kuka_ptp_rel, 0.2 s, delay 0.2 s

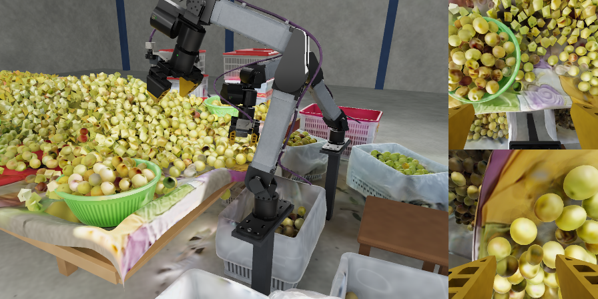R joints 60 131 120 -71 0 -58, 235 64 451, 6 11 -99, 87 48 10, 55. L joints 14 77 98 -84 6 12, 271 396 670, 47 0 -88, 0 -100 0, 93. Camera -302 1019 823, 51 -79 -34, -84 -54 0

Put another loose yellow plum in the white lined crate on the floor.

R: PTP_REL {A1 0.05, A2 -0.02, A3 -0.11, A4 0.01, A5 0.00, A6 -0.03}
R: GRIP(54.7)
